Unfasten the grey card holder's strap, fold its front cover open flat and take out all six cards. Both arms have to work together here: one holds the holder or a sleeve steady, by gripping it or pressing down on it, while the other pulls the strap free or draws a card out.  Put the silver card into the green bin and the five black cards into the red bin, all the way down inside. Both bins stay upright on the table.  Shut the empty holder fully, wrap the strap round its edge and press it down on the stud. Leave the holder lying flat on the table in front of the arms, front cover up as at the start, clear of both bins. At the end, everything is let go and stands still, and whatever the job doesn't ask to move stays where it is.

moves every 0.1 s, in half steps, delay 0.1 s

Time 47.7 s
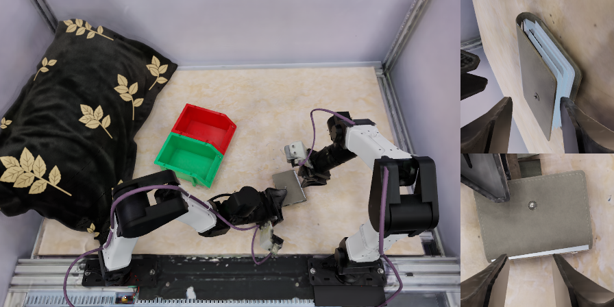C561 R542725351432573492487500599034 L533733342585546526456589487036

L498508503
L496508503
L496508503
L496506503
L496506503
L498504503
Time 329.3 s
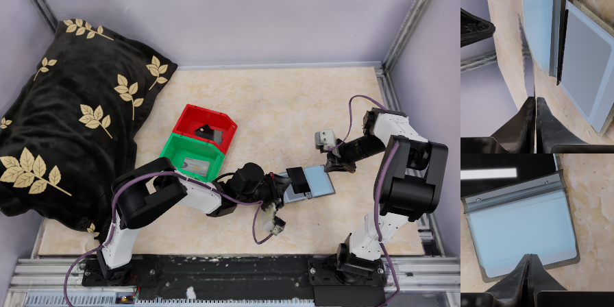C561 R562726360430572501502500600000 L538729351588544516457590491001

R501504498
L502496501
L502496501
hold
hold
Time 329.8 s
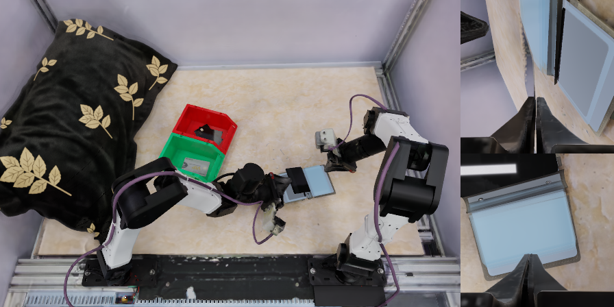C561 R562726360431572501501500600000 L538729351588544517456590491001

hold
L503496499
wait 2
R497506501487510499514 L501478503493488508500
R497508501473520499512 L497460505485476515500
R496508500463530498511 L498440508479466521500
R493508496456536496500 L501410507479460518500
R491508491454538497500 L496400507477456517500
R491506491452540496500 L482414508474454522500
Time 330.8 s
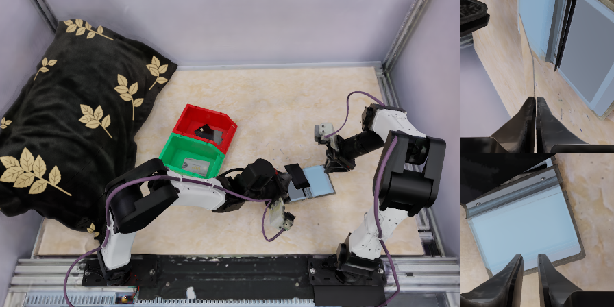C561 R562727361431573499515517597013 L539721353579555527450583477001

R493506492449542497500 L455440519471452527500
R491506491449542497500 L435456526469452531500
R491506491451540498500 L415466538470456529500
R490506490454536497500 L404468545475460525500
R490504490461530497500 L407468549480466519500
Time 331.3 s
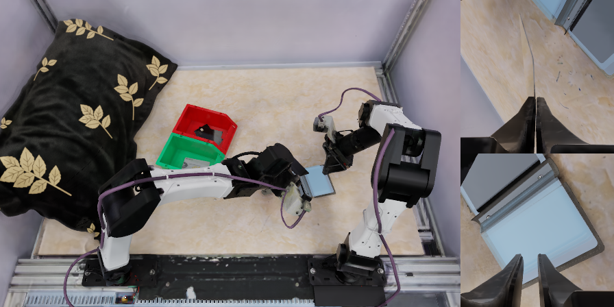C561 R561729361432573495537540584013 L533715358562571534446569453001

R491502491463528498500 L406464551481466517500
R491502491464528499500 L415458547483470514500
R493502492467528498500 L423452544485472510500
R493502492465528497500 L419454547485472510500
R491502491465528497500 L417458548484472512500
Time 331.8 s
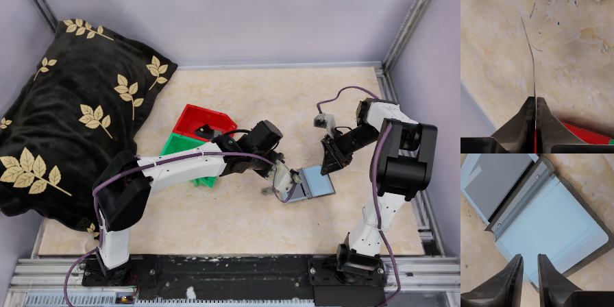C561 R560730361431572492549554568013 L518713370546581537448558437001

R492502493465526497500 L421460543484474512500
R492504493464528499500 L418466544483472514500
R492502493464528499500 L416480540481472517500
R492502493465526497500 L420492538479474518500
R492500493465528497500 L415504538477474521500
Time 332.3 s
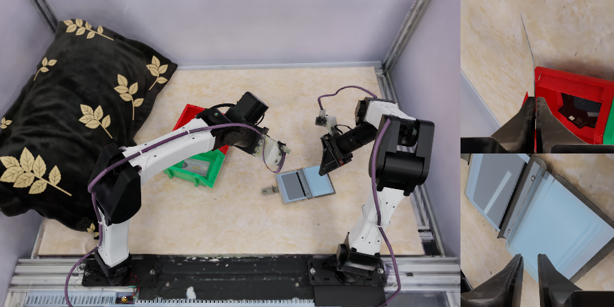C561 R560731361431572490559564549013 L505706381536585538456552426001

R492500493464528499500 L412508538477472521500
R495502493466528499500 L415504533478474520500
R494502494464528499500 L414506535478474520500
R494502494464528499500 L412508536478474520500
R493500496467528498500 L415510533480476519500
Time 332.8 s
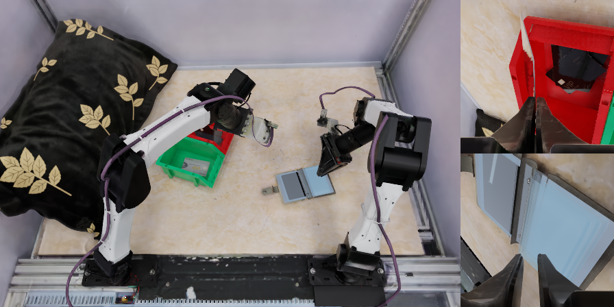C561 R559732361430570487566570528013 L492706392522591534464540416001

R496498495475522500500 L412516531479476521500
R497496494482514499500 L412518531478476520500
R498496495488510500500 L419514531479478518500
R500496496493506501500 L438538513483484514500
R500496496495506502500 L457558490487490511500
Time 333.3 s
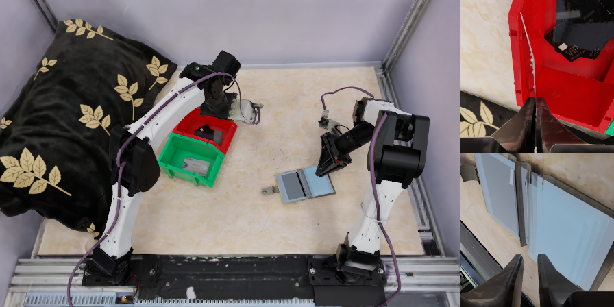C561 R558732360430570486568571516013 L478709403511595529474531409001

R500496496495504502500 L479566477489496508500
R499498497 L494536485
L506510501505498496500
L507504504507498495500
L504510497505498496500
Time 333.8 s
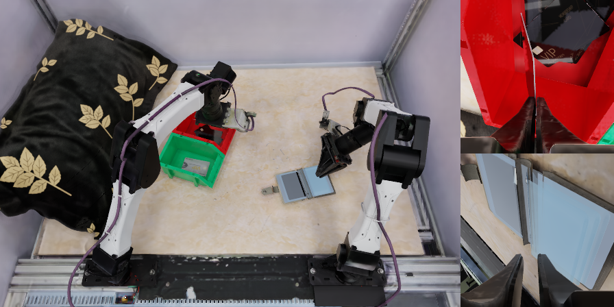C561 R558732360430570485568572513013 L475721401505597523473524407001

L503508495
L504498497505498496500
L504494500505498496500
L504496497505498496500
L502496497
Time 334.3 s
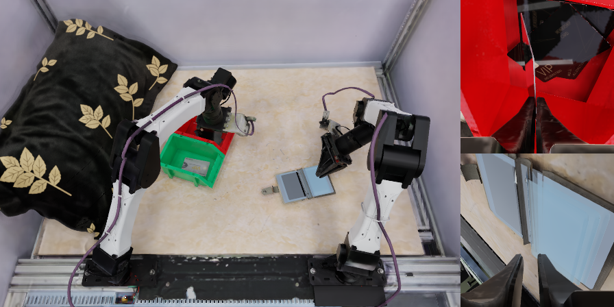C561 R558732360430570485568572513013 L475726401505597524473524407001

L501498494
L503488495
L502482497
L501480494504498497516
L499480493501498498516
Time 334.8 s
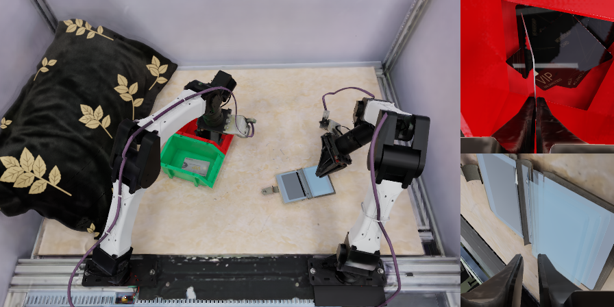C561 R558732360430569485568572513013 L475728401506597524474525407003

L499480493501498498513
L499478493
L499478493
L499478493
L499482493
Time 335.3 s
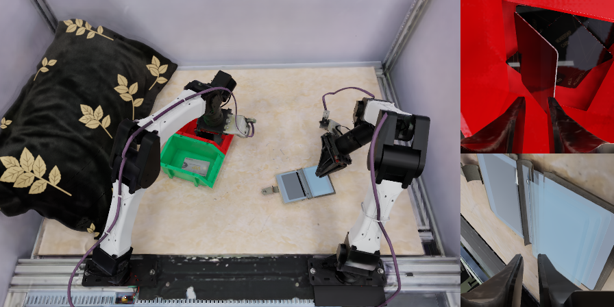C561 R558732360429569485568572513013 L475727401506597525474526407016

L499488493
L499498493
L499506493
L500508496
L501508498
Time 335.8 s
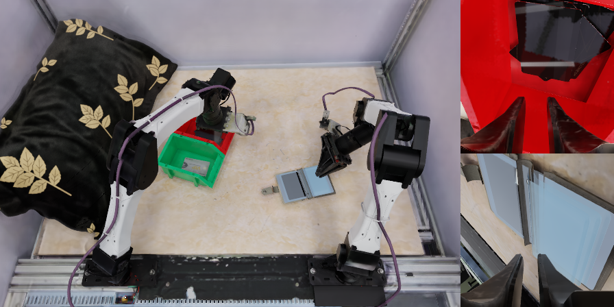C561 R558732360429569485568572513013 L475725401507597525475526407016

L500508500
L500506500
L500506500
L500506500
L500506500
L500506500
L500506500
L500506500
L500506500
L500506500
L516468488497498489494
L530430475495494477494
L548416458493492467491
L568402448495492456493
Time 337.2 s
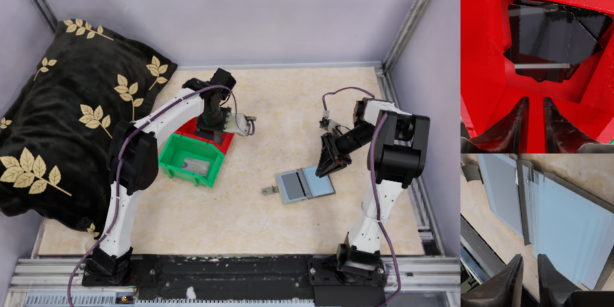C561 R558732360429569485568572513013 L476723398509597522478523405008

L566408452498492458495
L571424446496492457500
L571452439492492457500
L571472439491492458500
L582472443494490453500
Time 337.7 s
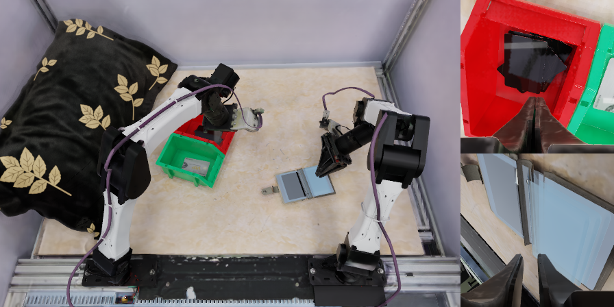C561 R558732360429569485568572513013 L486714386526595518487522403000

L591462447497490448500
L589454458500490447500
L592458457500488445500
L596466459500488443500
L583472466500490447500
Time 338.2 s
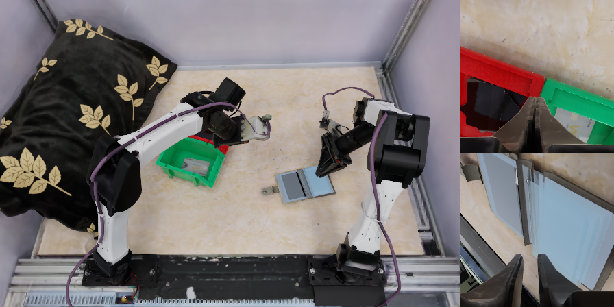C561 R558732360429569485568572513013 L497715374544588516498518402000

L586478468499490444500
L592482471501490441500
L582478477502492446500
L588476473502492442500
L596472475503490437500
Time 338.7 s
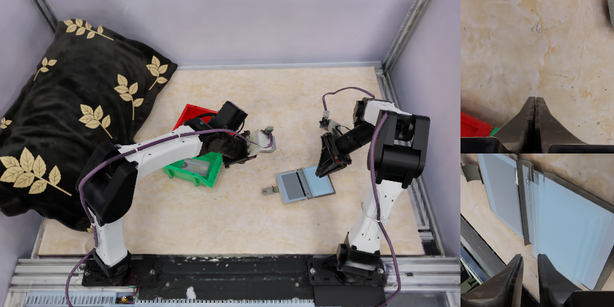C561 R558732360429569485568572513013 L507722364559579514508512401000

L584466480504492443500
L590466477503492440500
L596464475504492436500
L583460482505492441500
L587464479505494441500
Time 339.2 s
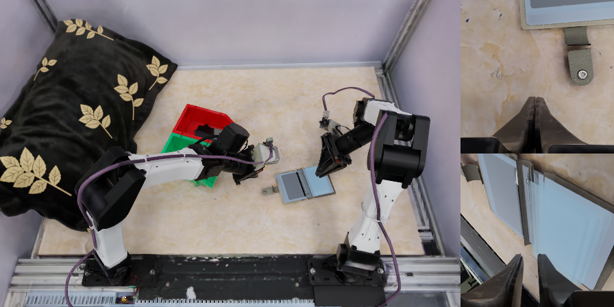C561 R558732360429569485568572513013 L516730355574566516517505402000

L588464489507492442500
L583472491505494446500
L570492498503496458500
L555500508504496468500
L546496516506496473500
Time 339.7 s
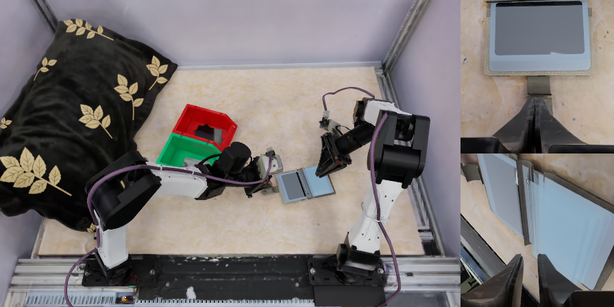C561 R558732360429569485568572513013 L526732351585550518521500402000

L538494514508498477500
L534492512506498481500
L530494512507498483500
L527496513506498485500
L527496513506498485500
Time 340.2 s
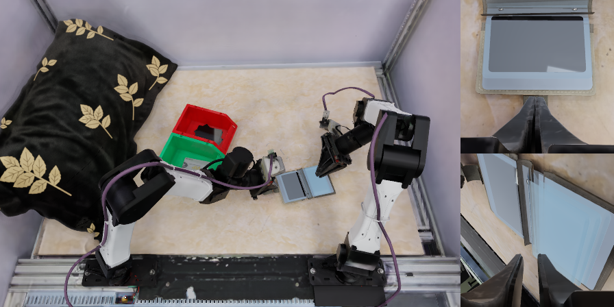C561 R558732360429569485568572513013 L529734351587545519522498402000

L524498514506498485500
L523492513508498486500
L522484514508498486500
L520480513509498489500
L518482512509498489500
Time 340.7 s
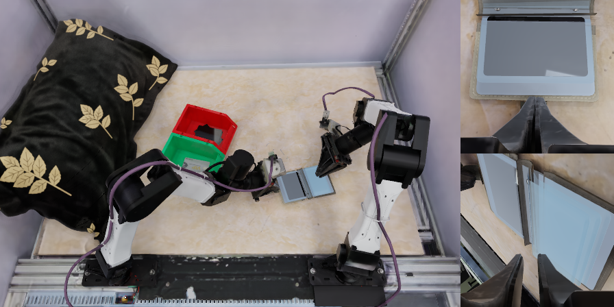C561 R558732360429569485568572513013 L530736351588543519522498403000

L516484513508498490500
L516484513508500490500
L514486512505500491500
L510486510504500493500
L510486508504500493500
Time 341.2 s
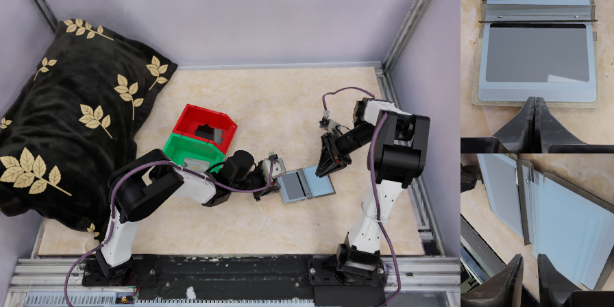C561 R558732360429569485568572513013 L531736352589541520523499403000

L508486507
L506488506
L503494504
hold
hold
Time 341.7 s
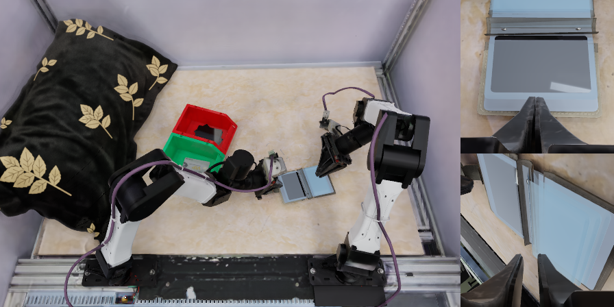C561 R558732360429569485568572513013 L533734353590538521523500403000

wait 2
L501510498
L505518498
R502508501 L505522498
R502516501 L503518499
R502522501 L503510499
R503520502
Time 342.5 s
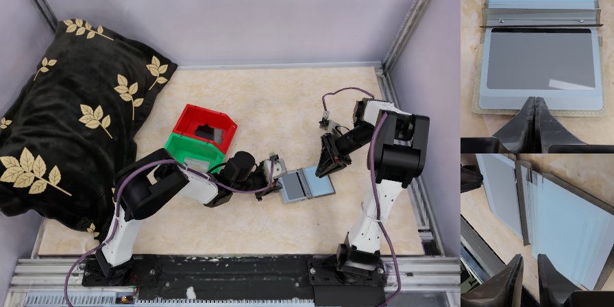C561 R558733360429569485568572513013 L533737353590539521523500403000

R503520502 L503502499
R503520499 L501506498
R503522499 L501506498
R503524499 L501508498
R502520497 L499508497
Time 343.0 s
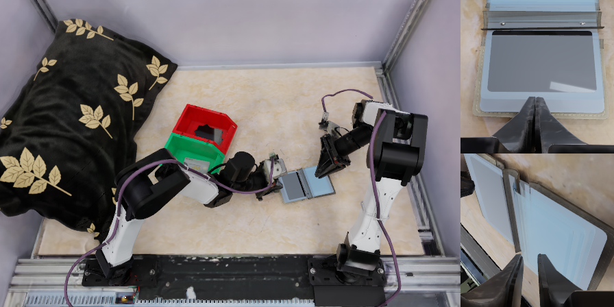C561 R558736361429569485568572513013 L533738353590538521523500403000

R503516495 L499508497
R503516495 L497508496
R503516495 L497508496
R503516495 L497508496
R503516495 L497508496
R503514495 L497508496
R501514494 L497508496
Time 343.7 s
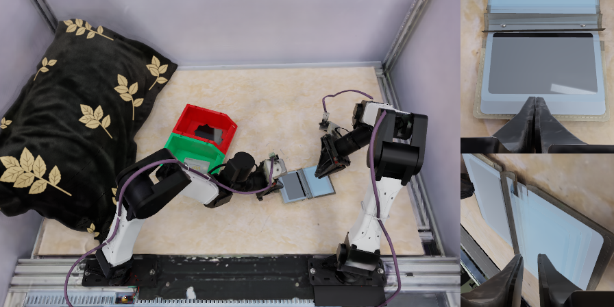C561 R558736361428568486567573512013 L533738353590537521523500403000

R501514494 L497508496
R501512494 L497508496
R503512495500496496500 L497508496
R503512495500496496500 L497508496
R503512495500496496500 L497508496
R503512495500496496500 L497508498
R503512495500496496500 L497508496
R503512495500496496500 L497506496
R503512495501496494500 L497506496
R503512495501496494500 L503506499
R503512495501496494500 L507506499
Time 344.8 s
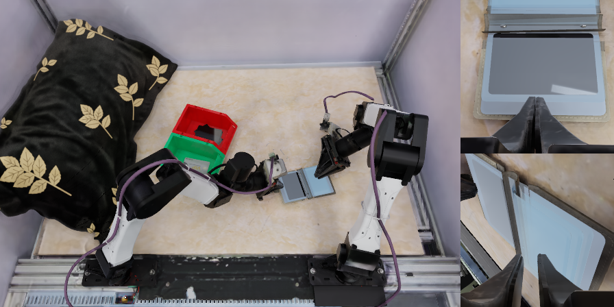C561 R558736361427567487566574511012 L533738353590537521523500403000

R506512497501496494500 L510506499
R506512497499496493500 L513506501
R506512497499494493500 L518506501500502500500
R506512497500494491500 L515506502
R506512497500494491500 L509506500
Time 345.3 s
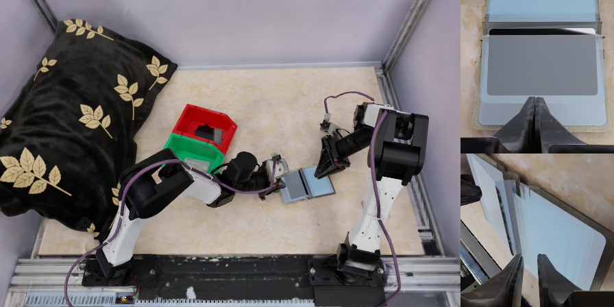C561 R558736361427567487566575511012 L536738353591536521522501402000

R506512497499496493500 L504506500
R506512497501496494500 L504506500
R506512497501496494500 L504506500
R506512497501496494500 L505506498
R506510497501496494500 L504506500
R506510497501496494500 L504506500
R506510497501496494500 L504506500
R506510497501496494500 L504506500
R506510497501496494500 L504506500
R506510497501496494500 L504506500
R506510497501496494500 L504506500
R506510497501496494500 L504506500
R506510497501496494500 L504506500
R506510497501496494500 L504506500
R505482498501496494500 L502506501
R503454499501496494500 L497506501
R503440499501496494500 L499506502
R503430502501496494500 L499506502
R503430504 L497506501
R497432505 L497506501
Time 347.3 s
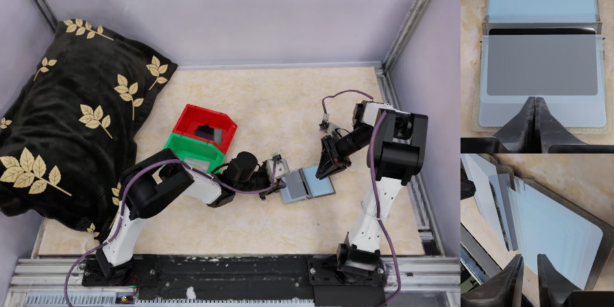C561 R560736360431571483570571512012 L536737353591536521522501402000

R491434504504502505500 L497506501
R488434505505504507500 L499506502
R475442504506504510500 L497508501
R462452499506504515500 L497506501
R462456499504504514500 L497506501
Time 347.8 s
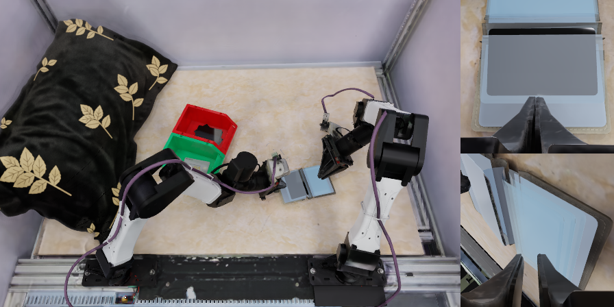C561 R560734360433572483571569514012 L536737353591536521522501402000

R457470495500506516500 L497506501
R458480493498508515500 L499506502
R458484493500510516500 L498506499
R463478498500510516500 L498506499
R467476502500510516500 L497506501
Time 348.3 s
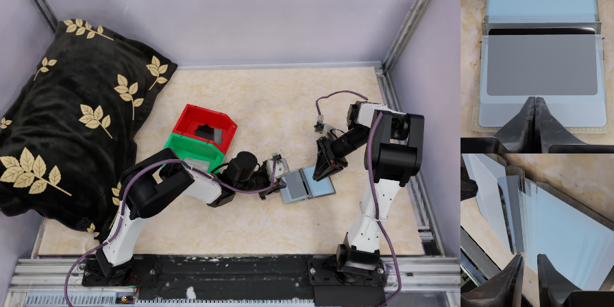C561 R556736358431570482569571514012 L536738354591536520522500402000

R470480504502508513500 L497506501
R467484502502508513500 L497506501
R467488502502506513500 L498506499
R467492502502506513500 L498506499
R473492503503504511500 L498506499
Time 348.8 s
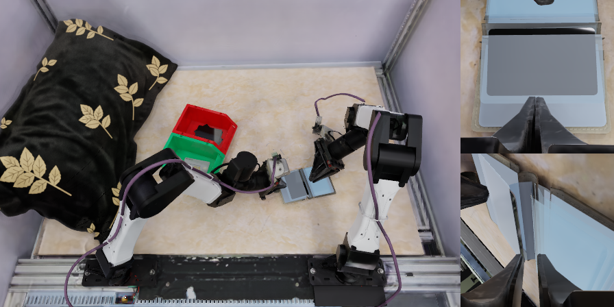C561 R553736358429568482567573512012 L536738354591536520521500402000

R477492504501504510500 L497506501
R481492505502504508500 L497506501
R484492505503504506500 L497506501
R484492505503504506500 L497506501
R484492505503504506500 L498506499
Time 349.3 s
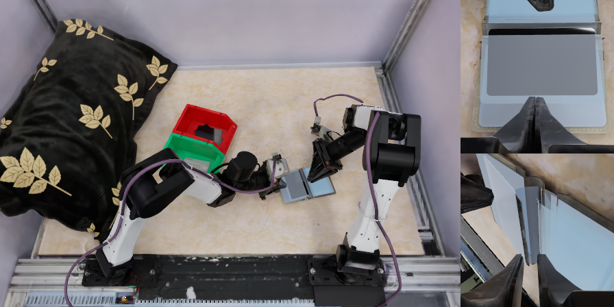C561 R552736357428567483566574511012 L536738354591536520521500402000

R488492505503502506500 L497506501
R493492505504502505500 L498506499
R497492505 L497506501
R501490503 L497506501
R503490502 L497506501
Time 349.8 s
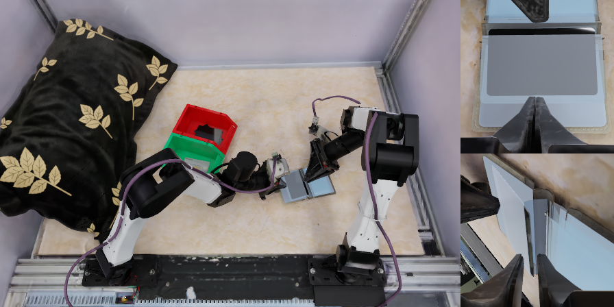C561 R550736358426566484564575512012 L536738354591536520521500402000

R504490500 L498506499
R503490499 L498506499
R502492497 L497506501
R500492496 L497506501
R500494496 L497506501
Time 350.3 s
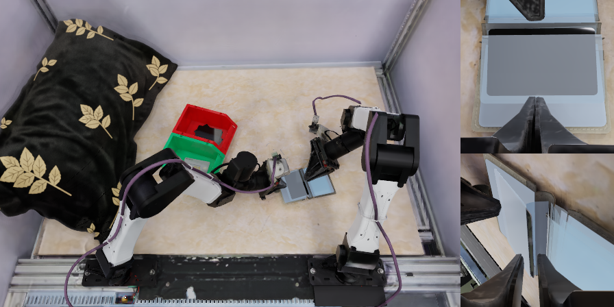C561 R550736359426566486565575514012 L536738354591536520521500402000

R500494496 L497506501
R500496496 L497506501
R500496496 L497506501
L497506501
L498506499
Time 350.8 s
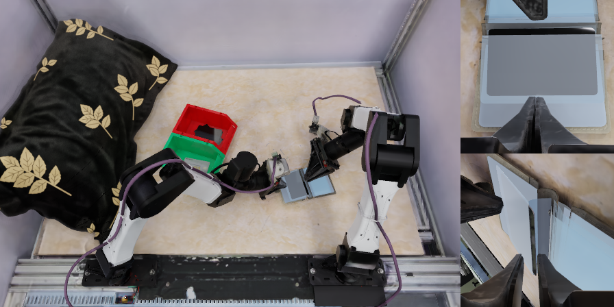C561 R550735358426566485564575512012 L536738354591536520521500402000

L497506501
L497506501
L497506501
L497506501
L498506499
L497506501
L497506501
L497506501
L497506501
L497506501
L497506501
L498506499
L497506501
L497506501
L496506500
L497506501
L496506500
L496506500
R497504501498498499500 L497506501
R495510502497496501500 L496506500
R495510502 L496506500
R493512501 L497506501
R490516497495496502500 L497506501
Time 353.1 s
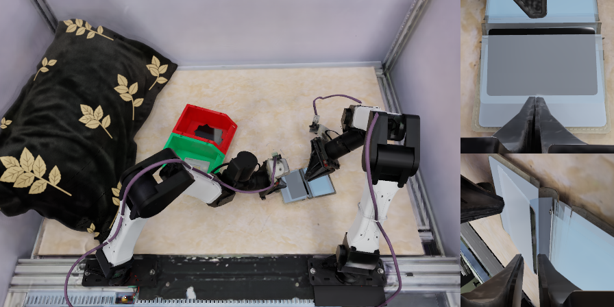C561 R550735359426566485564575513012 L536738354591536520521500402000

R489518496493494501500 L497504501
R487522495493494501500 L497504501
R487520495493494501500 L496506500
R488522493490494501500 L497506501
R490520494491496500500 L497506501
R490520494491496500500 L497506501
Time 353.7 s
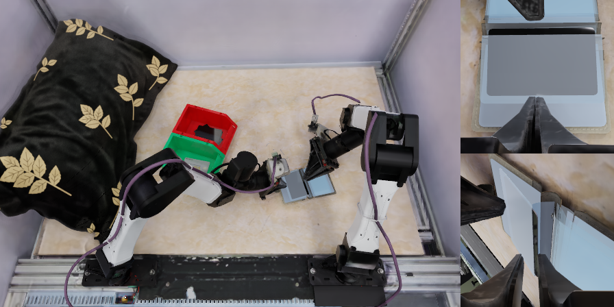C561 R549735359426566484564575513012 L536738354591536520521500402000

R490518492493496501500 L497506501
R490518492493496501500 L497506501
R492516493493496501500 L497504501
R496512495 L497506501
R500504500 L497506501
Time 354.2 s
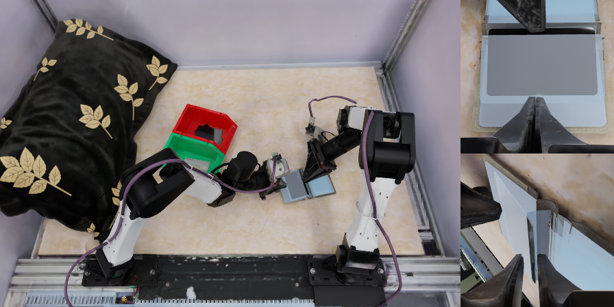C561 R548737358426565481564576512012 L536738354591536520521500402000

L497506501
L497506501
L497506501
L497506501
L496506500
L497504501
L497506501
L497506501
L496506500
R501502498500500500495 L496506500
R501502498500500500495 L497506501
R501502498500500500495 L498506499
R499500497500500500495 L496506500
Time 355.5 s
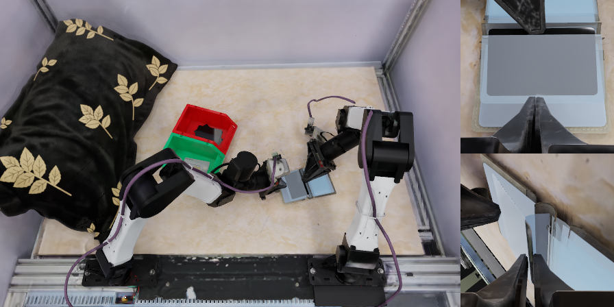C561 R548738358427565480564576512004 L536738354591536520521500402000

L496506500
L497506501
L497506501
L497506501
R498498499500500500507 L497504501
L496506500
L497504501
L497504501
L497504501
L497506501
L496506500
L497504501
L497504501
L496506500
L497506501
L497504501
L497506498
L496514500
L493524501
L493526501
L494524499
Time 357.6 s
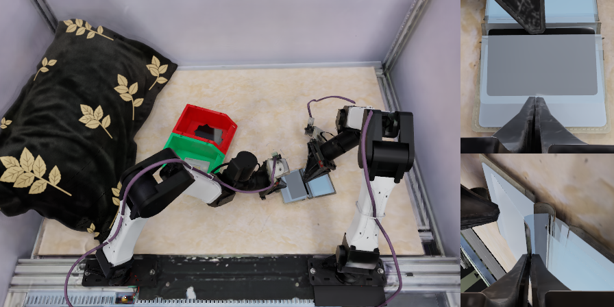C561 R548738358427565480564576512003 L536738354592535519520500402000

L494524499
R504498500499502506500 L494524499500496504500
R509498500498502512500 L494524499500496504500
R512496502498502517500 L494524499499496506500
R514494503496502523500 L492524498499496506500
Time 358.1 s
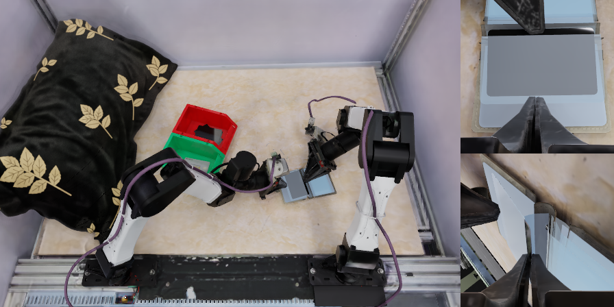C561 R549738358425564481562577513003 L536737354592534519520500402000

R514494503494504524500 L490524497498496508500
R518492505494502524500 L490526497498496508500
R513492505497502519500 L490524497498496508500
R510492506498500512500 L490524497498496508500
R509494505500500509500 L489522496498496508500
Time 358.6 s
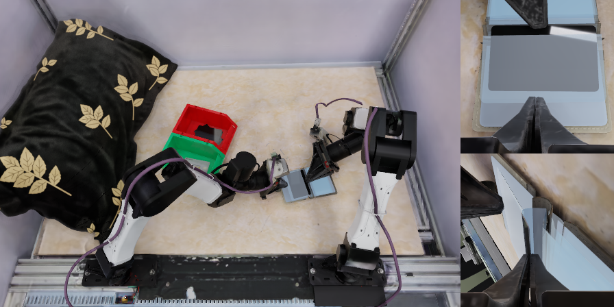C561 R550737358418555481554584510002 L537738354592533519520501402000

R506494506 L489522496498496508500
R503494506 L489524496497496510500
R503494506497502505500 L489524496497496510500
R503496506 L489524496497496510500
R502496505 L489522496497496510500
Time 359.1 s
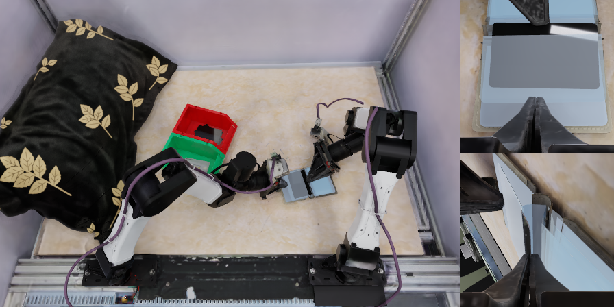C561 R551737358418553480552585511001 L537737354592533519520501402000

R502496505499502502506 L489524496497498510500
R502496505 L489524496497498510500
R500496504 L489522496495498509500
R501498503 L489522496496498507500
L489522496496498507500
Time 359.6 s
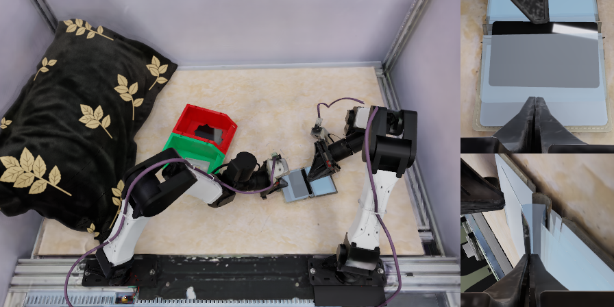C561 R551737358417553480552585510001 L537737354592533520521501402000

L489522496496498507500
R499498502500502500514 L489522496496498507500
R499498502500502500509 L489522496496498507500
R499500502500500500507 L487522495496498507500
R503506502 L487522495496500507500
R503506502 L487522495496500507500
R502506501 L487522495496500507500
R502506501 L488522493496500507500
R497506498 L488522493496500507500
R490508497502494497500 L490522494496500507500
R488508498501492498500 L490522494496500507500
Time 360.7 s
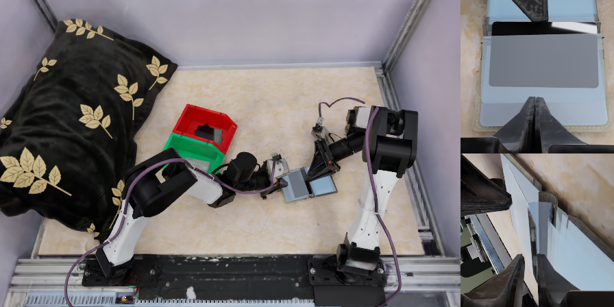C561 R551736359416551481551586509011 L537737354592533521521502402000

R488508498501492498500 L490522494496500507500
R492508498501494498500 L488522493496500507500
R492508498 L488522493496500507500
R490508497 L489522496496500507500
R490508497 L488522493496500507500
R491508495 L490522494496500507500
R493508496 L490522494496500507500
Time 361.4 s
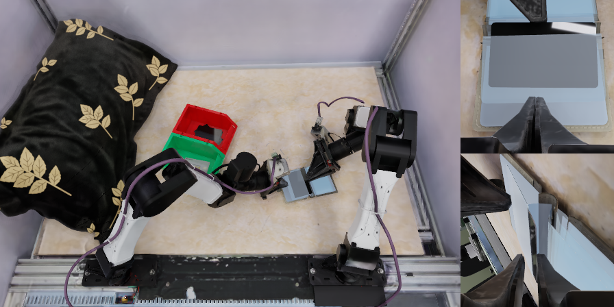C561 R550736359417552480551585510011 L537738354592533521521502402000

R495506497 L490522494496500507500
R497506496 L490520494496500507500
R497506496 L488522493496500507500
R499504497 L488522493496500507500
R499504497 L488522493496500507500
